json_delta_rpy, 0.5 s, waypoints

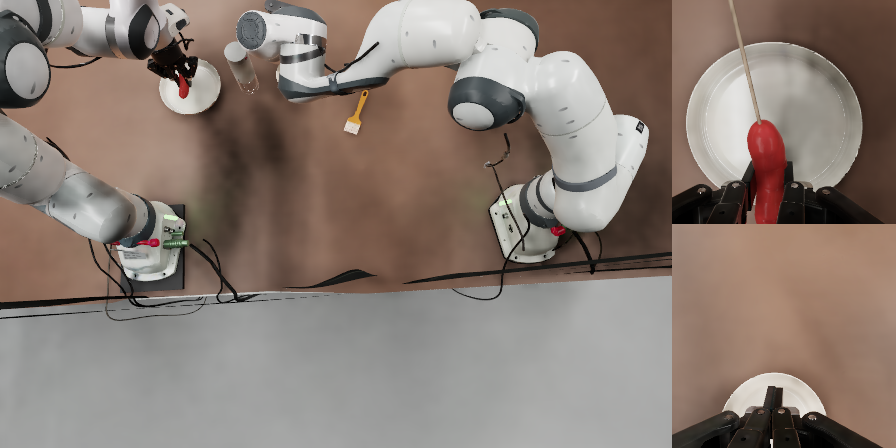R 450 91 107, 42 -19 -89, -39 -92 1, 1. L 405 424 70, -12 -1 -99, 1 -100 1, 24. Camera -214 14 1116, 17 -1 -98, -5 -100 0

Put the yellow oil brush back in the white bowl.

{"right": {"position": {"x": -27.2, "y": -36.0, "z": -7.3}, "rotation": {"roll": 2.1, "pitch": 4.6, "yaw": 0.3}, "grip": 0.35}, "left": {"position": {"x": 0.0, "y": 1.0, "z": -24.1}, "rotation": {"roll": 0.5, "pitch": 6.4, "yaw": 0.5}, "grip": 0.01}}
